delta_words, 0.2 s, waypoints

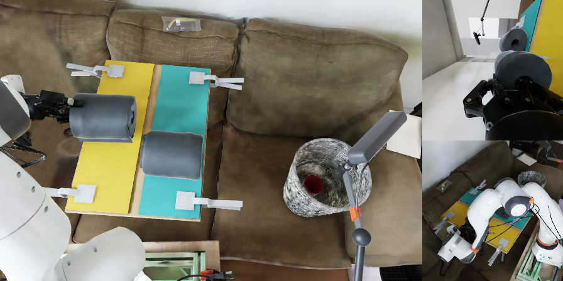R -319 738 443, 100 0 1, 0 100 0, 46. Camera 1413, 6 90 43, 100 -6 0

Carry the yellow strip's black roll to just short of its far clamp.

R right 1 down 6 away 81 cw 1 close 40
